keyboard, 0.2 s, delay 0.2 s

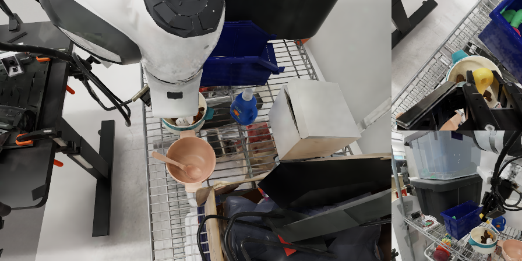R -65 438 332, -17 89 42, 66 -21 72, 26. Camera 611, 0 89 45, 100 0 0

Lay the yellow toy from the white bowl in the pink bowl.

> d3 f8 s15 k3 l1 x26
